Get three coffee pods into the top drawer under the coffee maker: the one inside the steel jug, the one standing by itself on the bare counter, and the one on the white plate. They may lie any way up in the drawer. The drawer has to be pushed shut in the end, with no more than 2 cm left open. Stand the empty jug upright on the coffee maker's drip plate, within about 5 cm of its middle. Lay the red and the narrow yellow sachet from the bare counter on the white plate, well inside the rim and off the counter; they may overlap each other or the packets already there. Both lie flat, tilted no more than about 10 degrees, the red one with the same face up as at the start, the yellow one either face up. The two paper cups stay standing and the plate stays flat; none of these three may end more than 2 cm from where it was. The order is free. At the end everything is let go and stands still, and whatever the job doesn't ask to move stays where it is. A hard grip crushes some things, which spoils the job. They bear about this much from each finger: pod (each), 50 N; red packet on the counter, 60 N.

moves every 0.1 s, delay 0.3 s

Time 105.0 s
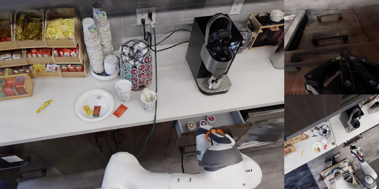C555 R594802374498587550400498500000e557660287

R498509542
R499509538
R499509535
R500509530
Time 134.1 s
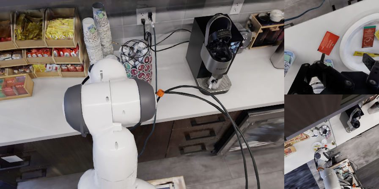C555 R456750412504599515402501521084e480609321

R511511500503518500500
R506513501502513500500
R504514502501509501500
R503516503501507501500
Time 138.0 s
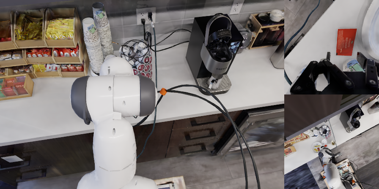C555 R470761414514597519420500560062e481614329

R498507506
R498507506
R498507505
R498506505
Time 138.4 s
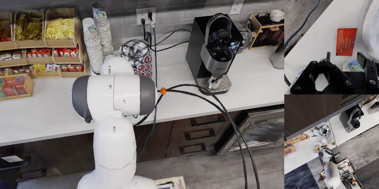C555 R470762415514597519420500560062e481615331

R499505504
R499503502
hold
hold
R500498499
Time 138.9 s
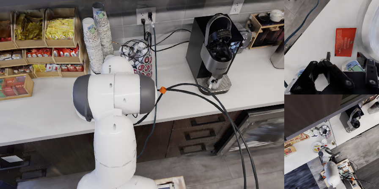C555 R470764416514597518420500560062e481616332

R501498499
R501498499
R501498499
R500498499
R500498499
R500498499
R500498499
R500504500
R500509500
R500515501
R499521501
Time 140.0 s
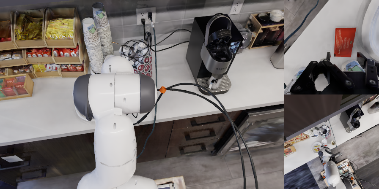C555 R470765416514597518420500560062e481616333

R498519501
R498515503
R498512504
R499510505
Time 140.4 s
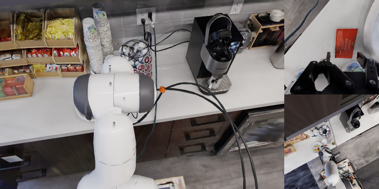C555 R470767416514597519420500559062e481617334

R499510504
R499510503
R499511503
R499511503
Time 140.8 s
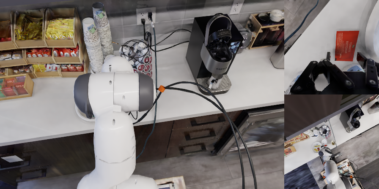C555 R470769416514597519420500560062e480618336

R499510503
R499509503
R499507503
R499507503
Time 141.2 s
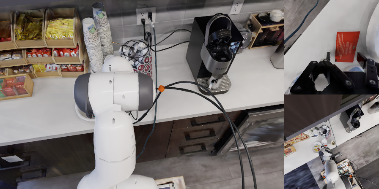C555 R470770416514597519420500560062e480619337

R499506503500500500460
R499505502500500500460
R500503501500500500460
R500505497499500500460
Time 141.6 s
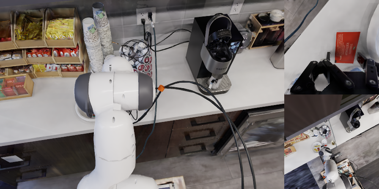C555 R470771416514597519420500560061e480620338

R500506496499500500460
R500506496499500500460
R500506496499500500460
R500506496
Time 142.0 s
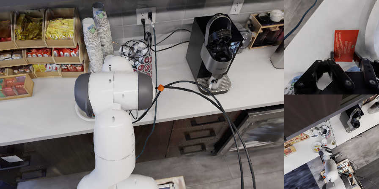C555 R469770418514597520420499559047e480620338

R500506496
R500506496
R500506496
R499493494
R497480493
R496468491
R496455489
R501459487
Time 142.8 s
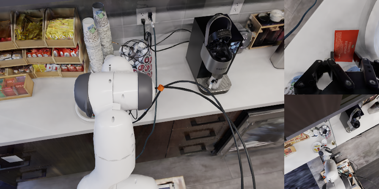C555 R469770418514597520419499559047e480620337

R506468484
R508479482
R508487482498500498490
R507491483497500498490
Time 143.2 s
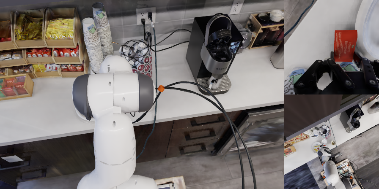C555 R466763419512597521420497560047e480617334

R506491485
R505490488
R503491493
R502494496
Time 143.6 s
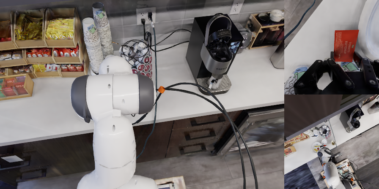C555 R467762417513597520420498560047e480615331

R500497498
R500501500
R499503502
R499503502
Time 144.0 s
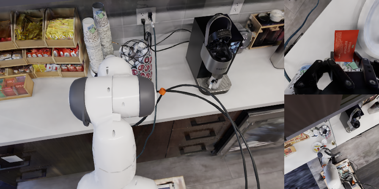C555 R468759415514597519420500560047e480613328

R499503503
R499503503
R499503503
R499503503
R499503503
R499503503
R499502503
R499501504
R499500503
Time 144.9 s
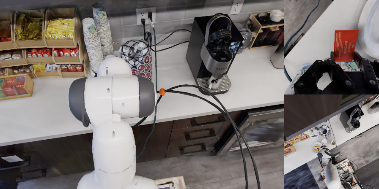C555 R468759414515597519420500560047e480612328

R500500502
hold
hold
hold
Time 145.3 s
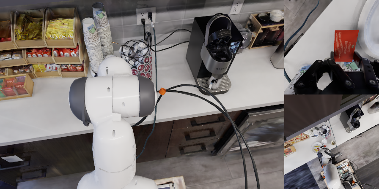C555 R468759415514597519420500560047e480613328

R492492496501503501490
R484484491501506500490
R477480490501514500490
R473478488500520499490
R472479489500524498490
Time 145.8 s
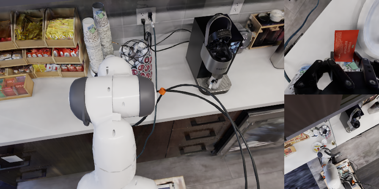C555 R467759415514597519420500560047e480613328

R472481491501526498490
R473485494501527498490
R474489495501528498490
R475492497500528498490
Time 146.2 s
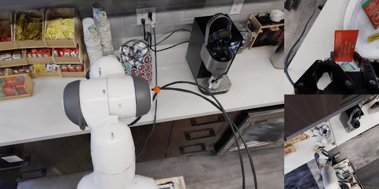C555 R459756413516597516432499573047e477612326

R474496499500528498490
R473501501500528498490
R472505503500528498490
R472510504500528498490
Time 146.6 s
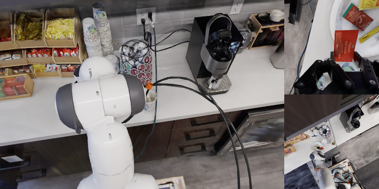C555 R451753412520597512453499588047e473611325

R473513505500528498490
R473518505499529499490
R475521505499527499490
R482518505500521498490
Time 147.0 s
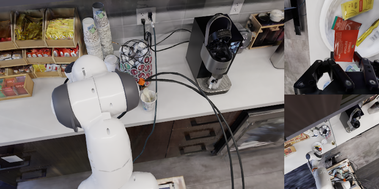C555 R443753412523597506478499598047e470614329

R488518505500513498490
R493517504500508498490
R496515504500505498490
R497513503500504498490
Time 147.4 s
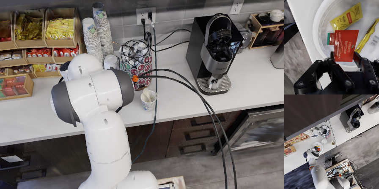C555 R436759413523597500501500600047e466618335

R497511503501503498490
R498507503501502498490
R499506503
R500507504
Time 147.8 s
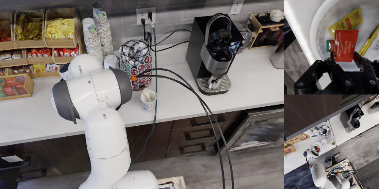C555 R434764413523597498505501600047e465622338

R501508504502501498490
R501508504502501498490
R501506504502501498490
R500504505503501498490
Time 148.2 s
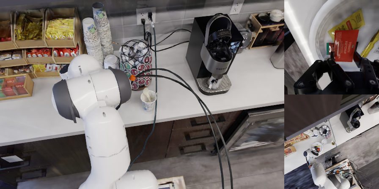C555 R433766413523597497506502600047e464623340

R500502506503501498490
R500500506503500498490
R501500505503500498490
R501500505503500498490
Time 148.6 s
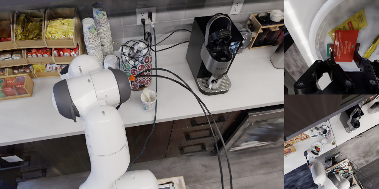C555 R433768412524597496506503600047e464624341

R501500504
R500500503
R500500502
hold
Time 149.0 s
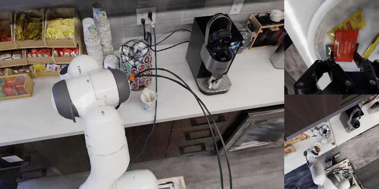C555 R434768413525597497506501600047e463624341

hold
hold
hold
hold
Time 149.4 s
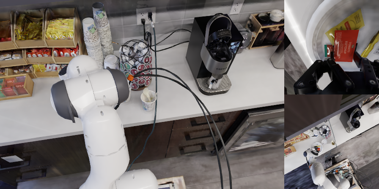C555 R434768414526597499506500600047e462624340

R500500499500500501514
R500500499500500501511
R500500499500500500511
R501500498500500500505
hold
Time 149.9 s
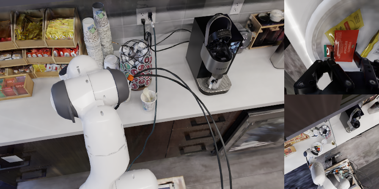C555 R433768414525597499506499600049e463624340

hold
hold
hold
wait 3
R500482500
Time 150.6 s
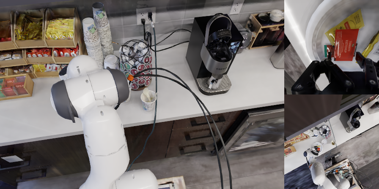C555 R433768414525597499506500600057e463624340

R500464500
R500443495500500500511
R501426487499500500511
R501423475497500500525
R501426466496500500516
R502448468496499500515
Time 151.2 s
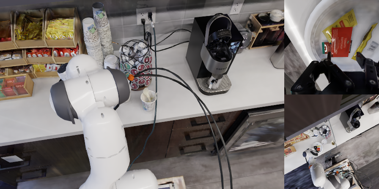C555 R433761416525597501507497600063e463621337

R503469474496499500506
R504486481496499500500
R504495485495499500500
R502498488495499500500
